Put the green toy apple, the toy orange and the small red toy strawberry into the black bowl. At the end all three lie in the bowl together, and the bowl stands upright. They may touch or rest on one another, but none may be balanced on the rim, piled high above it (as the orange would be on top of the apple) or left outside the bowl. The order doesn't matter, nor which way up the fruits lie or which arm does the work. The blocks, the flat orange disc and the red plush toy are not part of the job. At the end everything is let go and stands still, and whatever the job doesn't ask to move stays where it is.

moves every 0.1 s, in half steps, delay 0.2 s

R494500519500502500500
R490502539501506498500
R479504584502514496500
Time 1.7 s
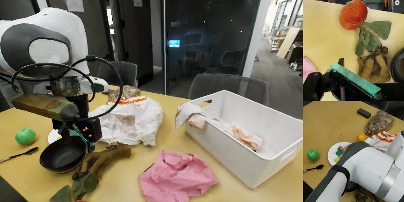C529 R441584330488598486407494536088e408485233

R466504625502522494500
R456506657502532494500
R451510677503540493500
R451512688503546493500
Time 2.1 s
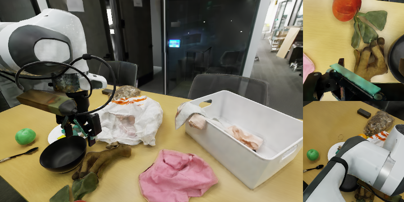C529 R439584340490599489409496542088e409483239

R452514691503550493500
R452512691503554493500
R454512692504556491500
R456510692505558489500
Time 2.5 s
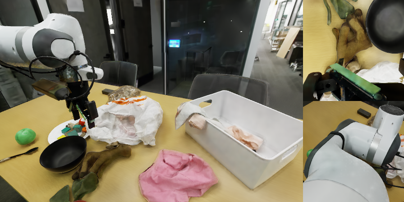C529 R432585365494600494420499560088e413482257

R458510691506558487500
R460510692506558485500
R460512692506558485500
R462512693506558485500
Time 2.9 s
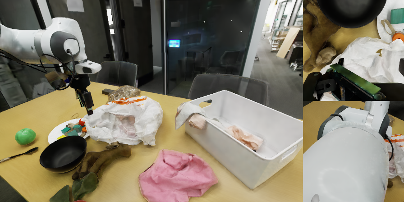C529 R424587390497600499440500580088e417486277

R460512692504556486500
R462524688501554487500
R465536686501552487500
R473566667501546487500
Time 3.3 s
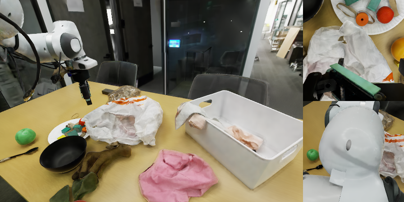C529 R417588416504600503464498593088e418495297

R479592650500540489500
R489592611500530491500
R495582581500522491500
R503546549499516493500
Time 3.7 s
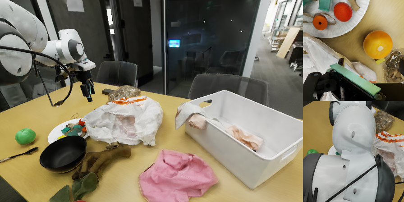C529 R411597438508600504485498599088e416512316

R508512527499510493500
R510490513499506493500
R509482504498504495500
R509484500498504495500
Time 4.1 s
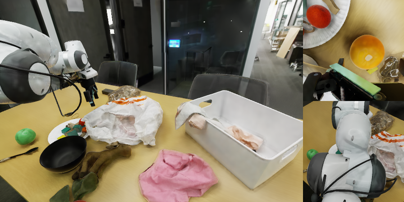C529 R410608446510599503491498600088e414524325

R507490499498504495500
R505496498
hold
hold
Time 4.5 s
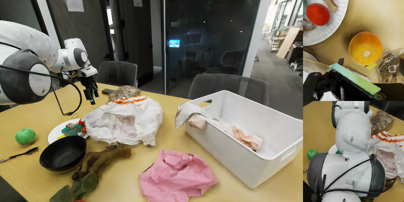C529 R411605446511599503492498600088e414525325

hold
hold
hold
hold
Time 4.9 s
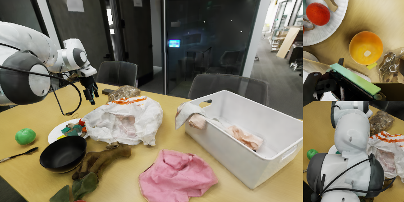C529 R411606446512599502493498600088e413525325

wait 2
R500514500
R502528501500496500500
R504558502
R507582505500492500500
R508588506502492501500
R508582506504492502500
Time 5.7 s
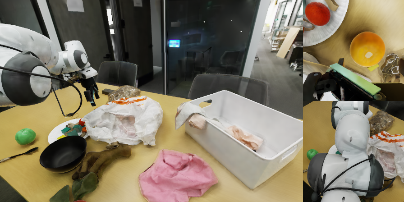C529 R412609446512599501493500600088e413526326

R508568506504492502500
R509556504504494502500
R509546504504494502500
R507544503504494502500
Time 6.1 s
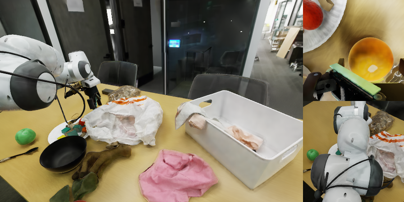C529 R412621446513599501492500600088e414531328

R506532502504494502500
R504520502504494502500
R504510502504494502460
R504504502504494502460
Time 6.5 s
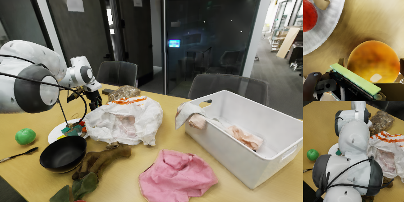C529 R413627446513599501492500600088e414533329

R504502502504494502460
R504502502504494502460
R503504499501494503460
R502504494499496502460
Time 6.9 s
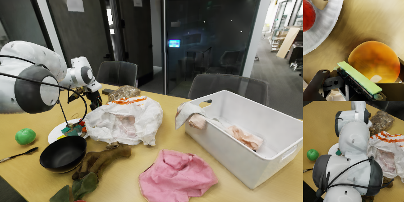C529 R413627447513599502491499600073e414533329

R501502494499498502460
R499502493
R499502493
R499502493
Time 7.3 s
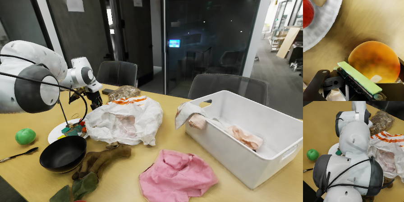C529 R414627448513599504489498599073e414532329

R499502493
R498502495
R495502496
R494502498
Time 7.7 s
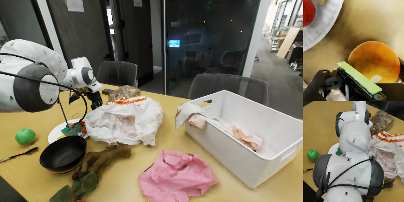C529 R414627447513599504489498599073e415532328

R494502498
R494502498
R494502498
R494502498
R494502498
R494502498
R494502498
R494502498
R496502498
R496502498
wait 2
R496486498
R494470499
R492432499
R490396502
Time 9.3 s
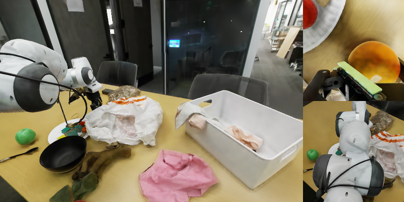C529 R413627446512599503489499599073e415531328

R491354500
R491322496
R488332462504500500490
R485354428504500502490
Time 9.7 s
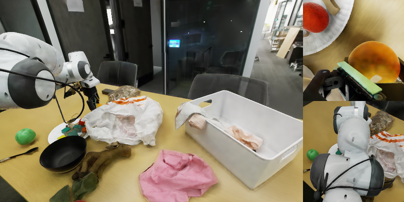C529 R410618444511599500489501599073e414527326

R487404385503502503490
R490446352
R494472332504504502490
R498486323506506502490
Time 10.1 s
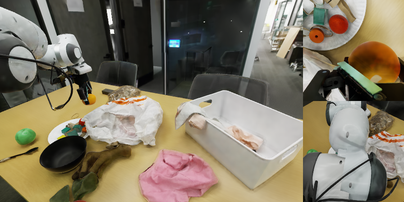C529 R405599435508600499489501599073e413513317

R498492314507508505490
R498494314508508506490
R497488322511508505490
R496480328511508505490
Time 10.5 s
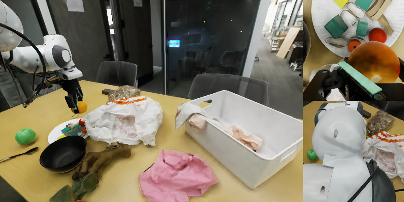C529 R402600410505600496488505599073e413497300

R495476335514508504490
R495476341514508504490
R494476358514506504490
R494474373516506503490
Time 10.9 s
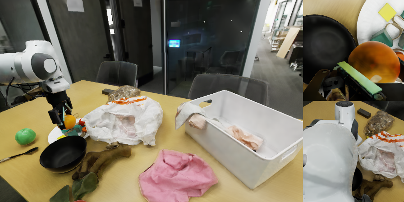C529 R398602383502600494490507599073e413486279

R498472410516504503490
R498472440517502501490
R501470478517502501490
R499470506516502503490
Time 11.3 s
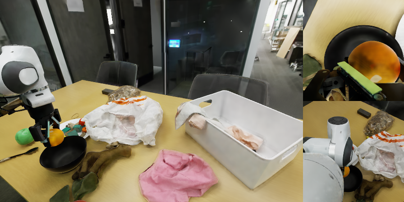C529 R397603361501600493492507599073e411482260

R500472526514502502490
R498472534514500502490
R499472539514500502490
R498472540514500502490
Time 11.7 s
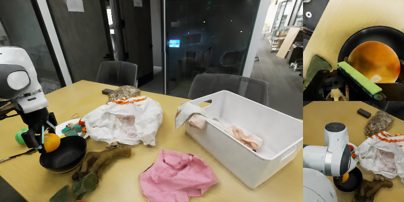C529 R397602355501600494493506600073e411482253

R499474532510500502490
R499480522506500502490
R500488515
R500494509
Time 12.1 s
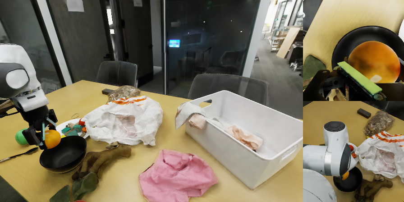C529 R397600358500600499493501600073e411482252

hold
hold
R498504499
R498506499
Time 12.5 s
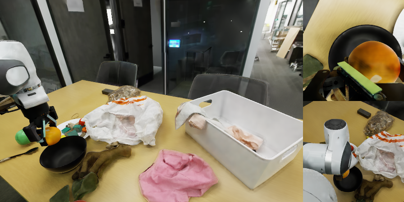C529 R397598360500600501493499600073e411482252

R499506497
R501504498
R500502500
hold
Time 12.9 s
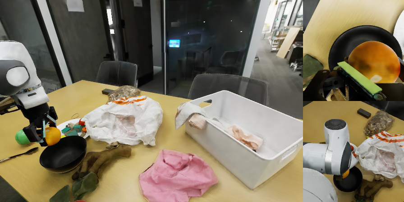C529 R397599360500600500493500600073e411482252

hold
hold
hold
hold
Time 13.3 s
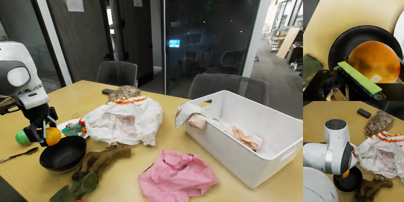C529 R397599360499600500493500600073e411482253

hold
R501512498
R500526500
R500552500
R498576504
R500594504
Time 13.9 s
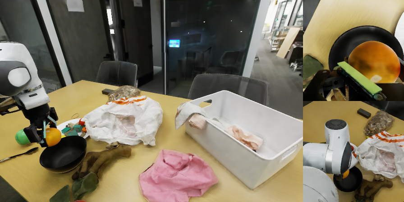C529 R397600360499600499493501600073e411482254

R501602503
R501590503
R501574503505500498490
R503558503506500496490
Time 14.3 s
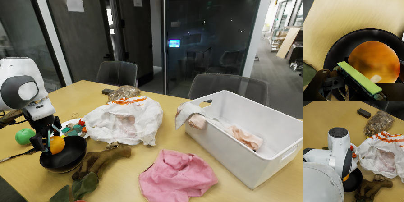C529 R396612360498600498493502600073e411482261

R506550502506500496490
R506546502507500494490
R506544501507500494490
R506532501507500494490
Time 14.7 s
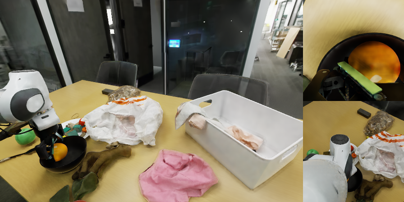C529 R396621360497600497493503600073e412483269

R506520501507502494490
R506510501507502494515
R506504501507502494515
R506504501507502494515
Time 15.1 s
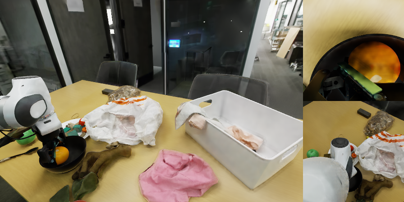C529 R396625360498600497492503600073e412484272

R506504501507502494509
R505504498504502495500
R504502495
R503500497
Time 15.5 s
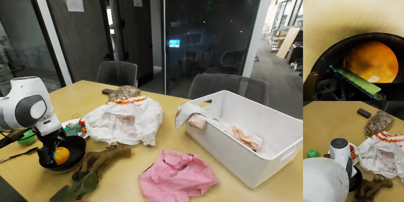C529 R396625361499600499492501600088e412484272

R503496499
R501496498
R501496498
R501496498
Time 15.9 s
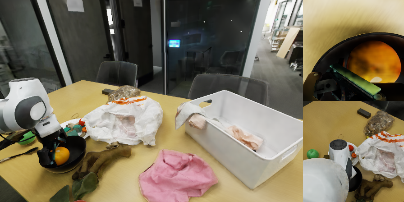C529 R397626360500600500493500600088e412484272

R501496498
hold
hold
hold
hold
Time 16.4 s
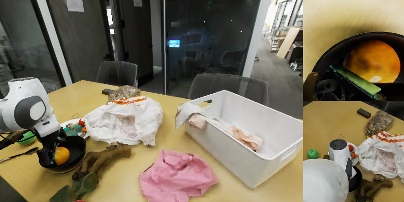C529 R397625360500600500493500600088e412484272

R500482500
R500464500
R498432499
R499406497
R485374504
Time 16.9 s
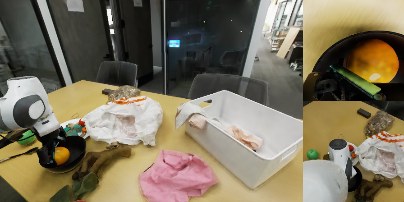C529 R397623360501600501493499600088e411483269

R469354511
R428378530
R391408546498498506500
R357458564495500507500
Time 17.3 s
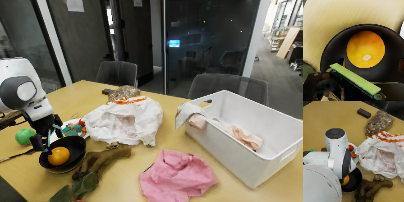C529 R397607362503600502493499600088e411482260

R338494576492500508500
R332518586491502507500
R334530596489502506500
R336534601489502504500
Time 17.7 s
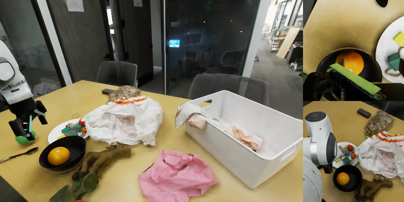C529 R379597369502600505492495600088e409482261

R337532604489500504500
R343530600490500502500
R349530598490502502500
R375528581490502502500
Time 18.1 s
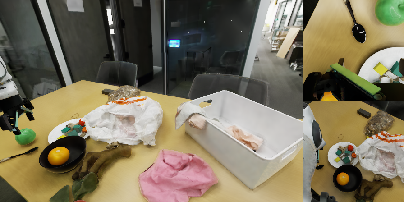C529 R356599380501600504492496600088e406486278

R401526568491502500500
R438522547491502500500
R465518531492500499500
R483514519494500499500
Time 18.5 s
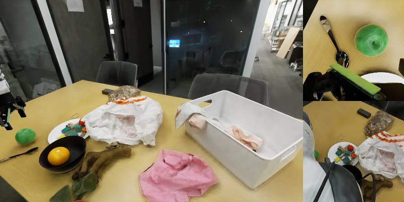C529 R339600390500600503493497600088e402493293

R489512510494500499500
R491512507
R491514505494500499500
R491514505
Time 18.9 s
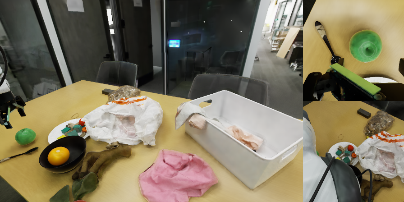C529 R337601392499600502493498600088e400495296

R493512506
R497508503
hold
hold
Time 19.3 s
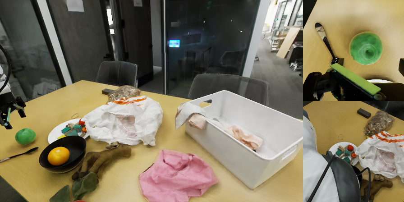C529 R336603393500600500493500600088e400497298

R503494499
R503494497
R502496496
R502498494
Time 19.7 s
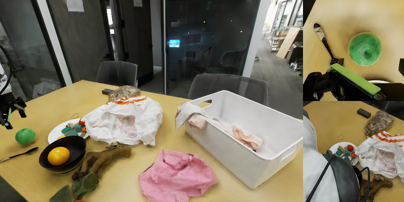C529 R336603394500600500493500600088e399497299

R502498494
R502498494
R502498494
R502498494
R502512496
R502526496
R501552498
R499576502
R495584507
R493584510
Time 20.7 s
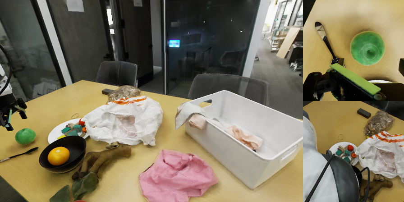C529 R337605392501600499493501600088e399498299

R492576514
R491566516
R491560516
R492558514506500501500
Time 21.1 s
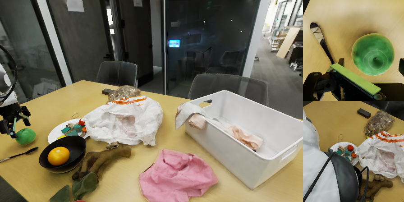C529 R337616392500600497493503600088e398500302

R492556514506500501500
R493556512
R493542512
R493530512
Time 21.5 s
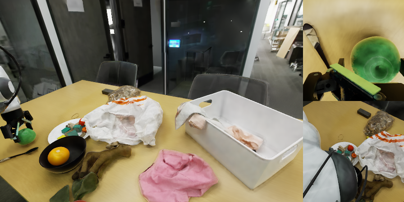C529 R337622392500600498493502600088e398502305

R493520512504500500460
R494514515506500501460
R493512510504500500460
R494510508503500499460
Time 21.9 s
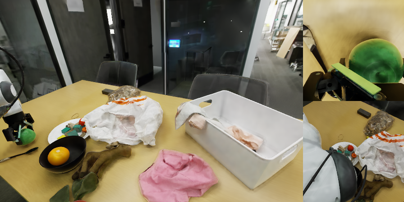C529 R337626392500600498493502600080e397504306

R496512505500500500460
R497510503500500500460
R497510503499500502460
R497510503
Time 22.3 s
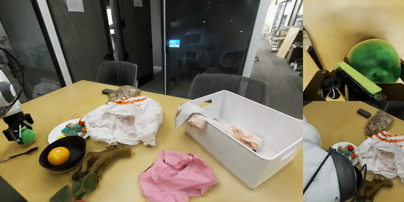C529 R336626393500600500493500600074e397504306

R497510503
R497510501
R499510502
R499510502
R499510502
R499510502
R499510502
R499510502
R499510502
R499510502
R499510502
R499510502
R499510502
R499510502
R499510502
R499510502
R499496502
R499480502
R499444502
R499408502
R506362496
R513328484
R546332463
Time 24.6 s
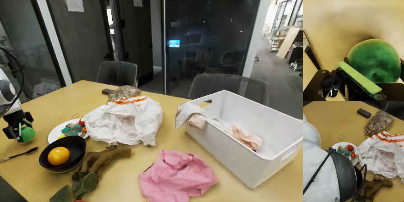C529 R336622395500600502493498600074e397503305

R576350446495496502490
R615398426493496501490
R644442410493496501490
R659472399493496501490
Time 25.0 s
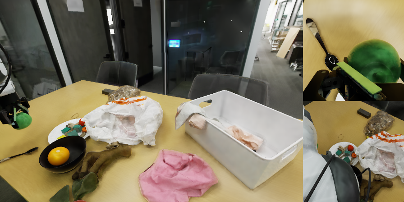C529 R341602396500600503495497600074e400496297

R663486396495494502490
R660486397497494503490
R657486398498494504490
R652484400500496504490
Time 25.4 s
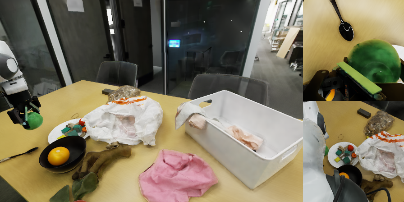C529 R363599387502600500495500600074e406489285

R650484401502496505490
R649484403502496505490
R646484404502496505490
R632484411502496505490
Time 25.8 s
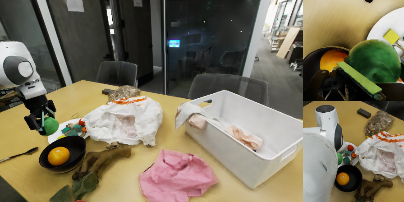C529 R387601377502600499495501600074e410484272

R618484418504494506490
R586484433504494506490
R561484446504494506490
R530484461502496505490
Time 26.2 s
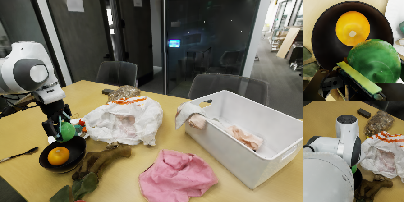C529 R408601367503600499495501600074e413482261

R510484472501496507490
R498486480501496507490
R495486482501494507490
R494486484502494505490
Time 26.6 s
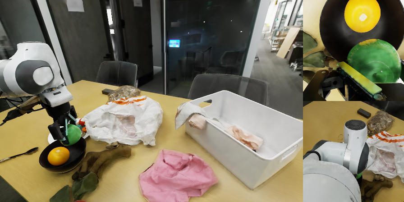C529 R415601364503600499495501600074e413482257

R496484485502496505490
R497486486
R498488488
R500492491
